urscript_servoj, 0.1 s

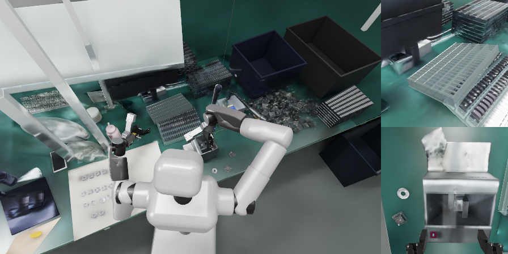R joints 120 30 -125 -101 38 29 63, 387 -98 199, 1 0 -100, 90 44 1, 70. L joints 8 18 -19 -117 1 53 -41, 469 304 152, 79 -25 -56, -29 -96 2, 70. Camera -176 -31 1298, 51 3 -86, 8 -100 1
servoj([2.0908, 0.5158, -2.1875, -1.7702, 0.6661, 0.5146, 1.1054]) # right
rq_move(0) # right
servoj([0.1347, 0.3134, -0.3353, -2.0467, 0.0142, 0.9302, -0.7226]) # left
rq_move(0) # left

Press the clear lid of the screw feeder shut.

halt
